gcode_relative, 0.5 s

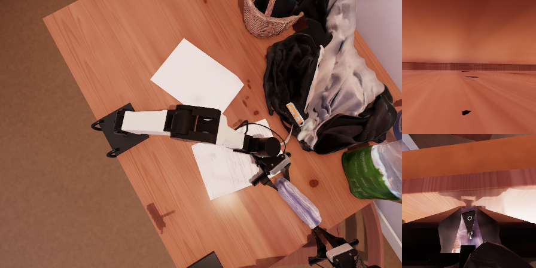R 392 -348 21, 10 69 -72, -99 15 0, 20. L 372 -153 20, 13 -94 -31, 99 14 -1, 46. Camera 154 47 913, 7 11 -99, 86 -51 0

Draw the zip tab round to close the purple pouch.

T1 G91 G1 X-0.7 Y1.1 Z-0.8 A0.0 B0.0 C0.0 S15.9
T2 G91 G1 X1.5 Y0.4 Z-0.1 A0.1 B0.1 C0.6 S41.3
